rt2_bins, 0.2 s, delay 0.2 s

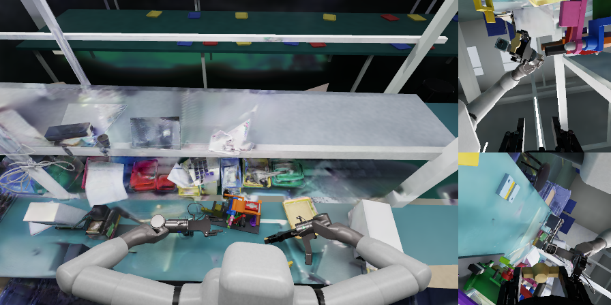R 266 -126 169, -16 91 -38, -48 27 84, 52. L 294 96 264, 5 -100 -6, 99 4 12, 37. Camera -52 57 1192, 63 0 -77, 2 -100 1

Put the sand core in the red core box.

0 129 156 149 162 143 101 92 124 113 124 118 117 111 117
